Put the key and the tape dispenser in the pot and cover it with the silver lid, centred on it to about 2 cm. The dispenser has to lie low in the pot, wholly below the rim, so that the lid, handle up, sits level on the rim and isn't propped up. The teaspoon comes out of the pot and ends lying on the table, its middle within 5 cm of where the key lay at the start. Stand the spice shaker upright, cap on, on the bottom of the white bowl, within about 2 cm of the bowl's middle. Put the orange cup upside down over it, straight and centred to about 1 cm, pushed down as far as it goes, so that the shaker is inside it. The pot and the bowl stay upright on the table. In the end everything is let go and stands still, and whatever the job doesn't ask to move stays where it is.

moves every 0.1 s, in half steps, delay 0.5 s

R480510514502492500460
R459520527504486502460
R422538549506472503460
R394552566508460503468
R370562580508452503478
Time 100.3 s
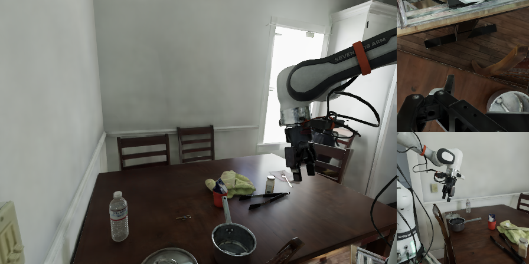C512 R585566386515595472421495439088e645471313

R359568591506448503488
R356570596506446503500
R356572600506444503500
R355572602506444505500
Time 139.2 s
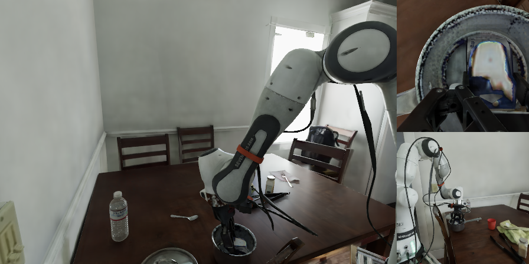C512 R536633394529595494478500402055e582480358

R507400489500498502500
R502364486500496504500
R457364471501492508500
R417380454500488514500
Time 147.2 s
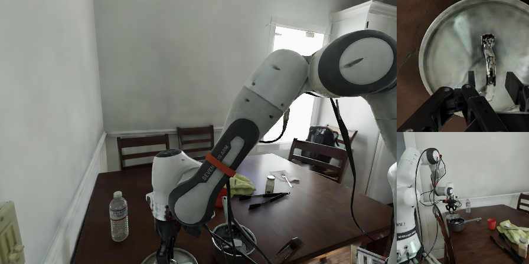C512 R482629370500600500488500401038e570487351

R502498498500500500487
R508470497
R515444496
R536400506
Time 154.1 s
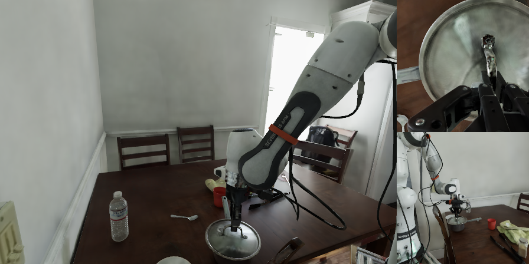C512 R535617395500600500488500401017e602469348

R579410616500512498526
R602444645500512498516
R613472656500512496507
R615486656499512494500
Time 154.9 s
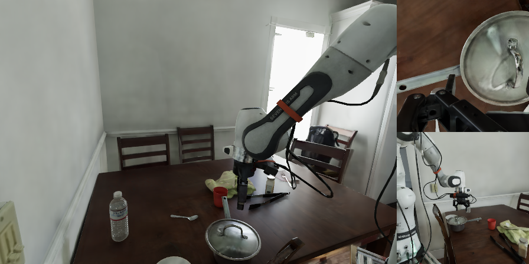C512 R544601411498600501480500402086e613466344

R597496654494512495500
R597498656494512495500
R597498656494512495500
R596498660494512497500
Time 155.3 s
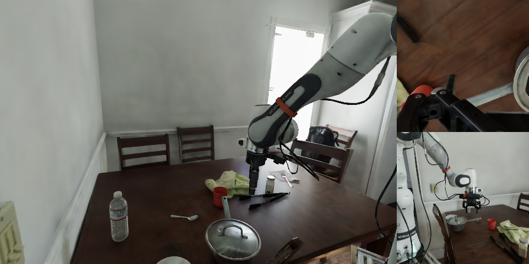C512 R560600434498600502473501404085e612467351

R596498660494512497500
R596496662494512497500
R596496662494512497500
R596496662494512497500
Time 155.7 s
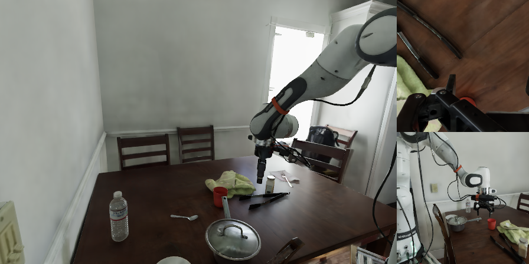C512 R576600457499600502466502406085e609471361

R596496662496512498500
R584502646496512498500
R574506631496510498500
R544520594494506497500
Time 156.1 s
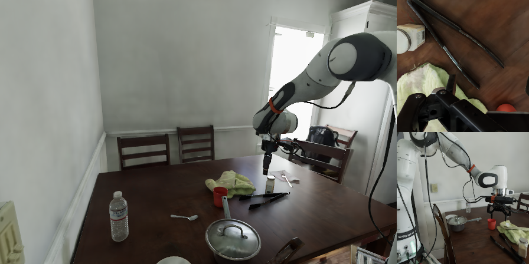C512 R590600479499600502459501409085e606478374

R521532563
R505524531
R499510510
R500492502
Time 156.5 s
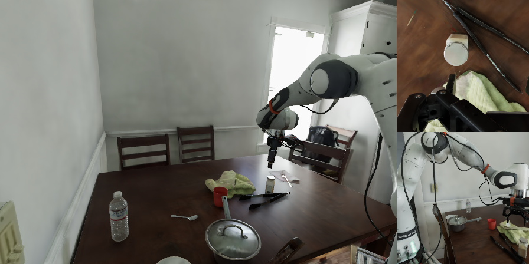C512 R604601500499600502452501412085e606488388

R502480500
R504478500
R504478498
R504480498
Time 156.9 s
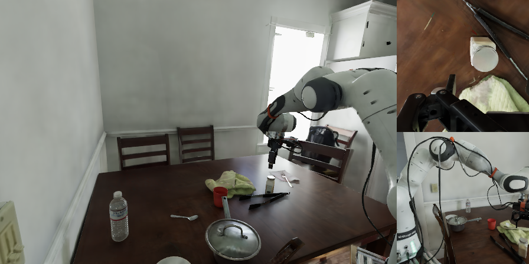C512 R608607509500600501450501413085e606497397

R504480496
R504482496
R506486497
R506490497
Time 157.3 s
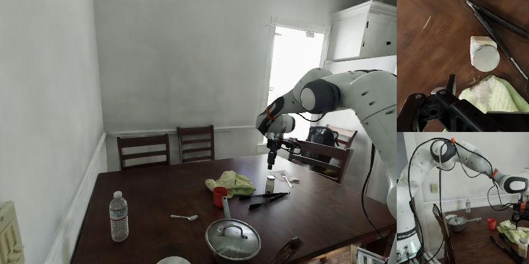C512 R608608510500600501450501413085e606498397

R504494496
R502496496
R502498496
hold
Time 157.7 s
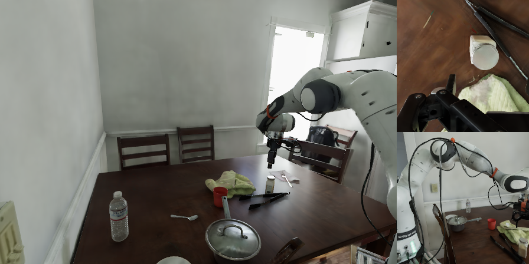C512 R608606510500600500451500413085e606498397

hold
hold
hold
hold
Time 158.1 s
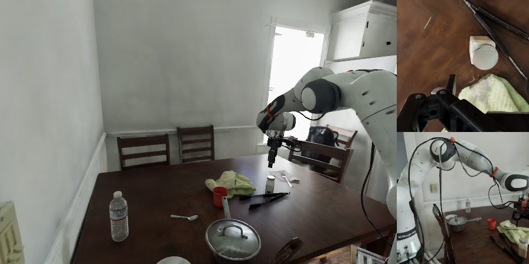C512 R608605510499600500450499413085e607497397

hold
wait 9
R502526504
R502550504
R504588504502502500500
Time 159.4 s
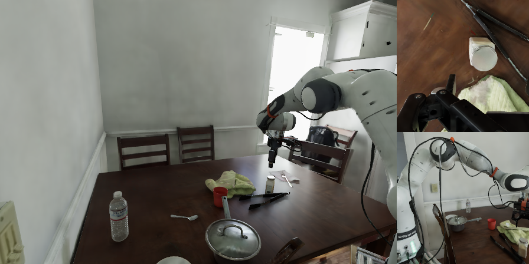C512 R608605509500600499451499413085e607497397

R501618508
R499636512
R494638515
R492616519504502504500
R491592523505502507500
R492556521505502507500
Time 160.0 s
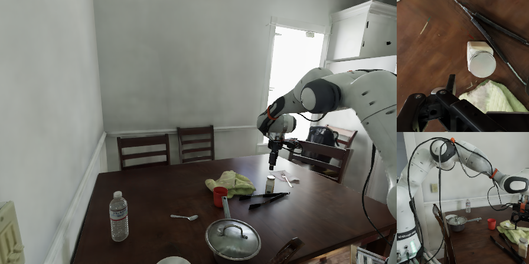C512 R610610507501600498450499413085e606498398

R492530517505502507500
R492516519505502509500
R490510519505502509500
R490510517505502509500
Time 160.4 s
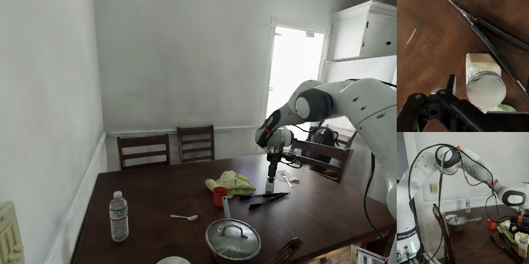C512 R610627506503600498450500413085e605505402

R490512517503502508500
R490512517503502508500
R490512517503502508500
R492510517503502506500
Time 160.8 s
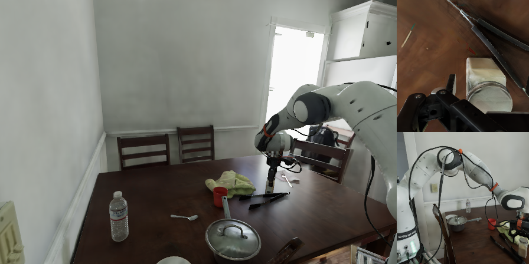C512 R610631506504600498450500413085e604507403

R496510516
R499508512
R499506510
R497504508
R498502504
hold
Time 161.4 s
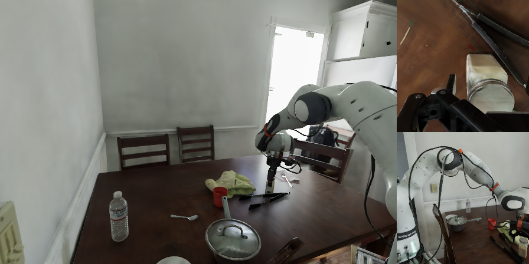C512 R609632506501600499450500414085e605507403

hold
hold
hold
hold
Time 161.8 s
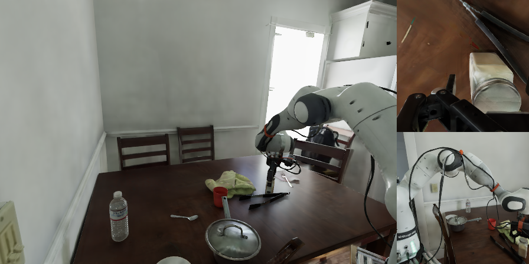C512 R609633508500600500450500414085e606508404

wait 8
R502498498500500500460
R502498498500500500460
R502498498500500500460
R502498498500500500460
R500498498500500500460
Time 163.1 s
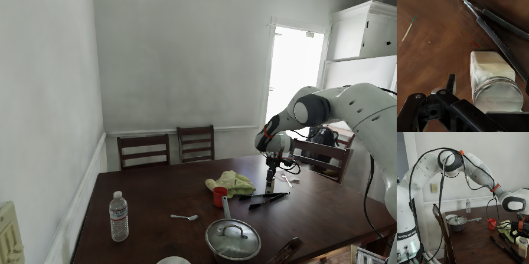C512 R609633508500600500450500414085e606509404

R500498498500500500460
R500498496500500500460
R500498496500500500460
R501472490500500500460
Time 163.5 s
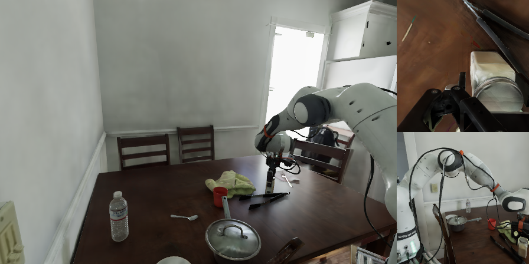C512 R609633508500600500450500414058e606509404

R500446484
R480414462
R457390437498496500490
R422396405
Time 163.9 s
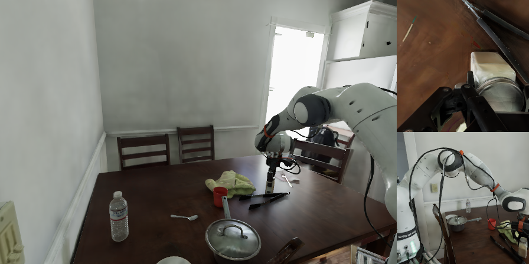C512 R609633508500600500450500414045e606508404

R399412378498494498490
R387434358498494498490
R386450348498494496490
R392456349500494496490
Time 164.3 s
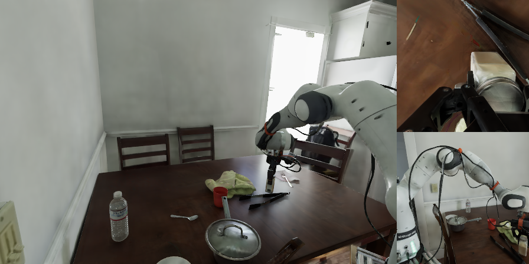C512 R608628507500600501450501414045e605505402

R396456351502494496490
R398454355504494498490
R395450359506494499490
R393448361506494499490
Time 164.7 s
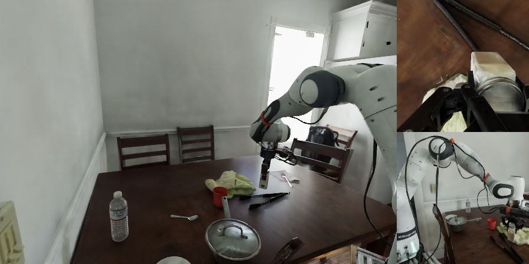C512 R593616493499600499452498412045e601492391

R391448363506494499490
R390448367506494501490
R390450369508494501490
R392450373508494501490
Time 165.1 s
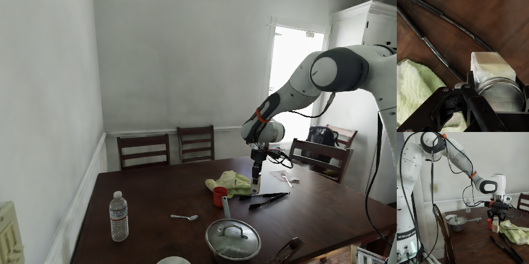C512 R575612472500600497455497411045e599482377

R392450373508494501490
R391450375508494501490
R391450377508494501490
R391450377506494499490
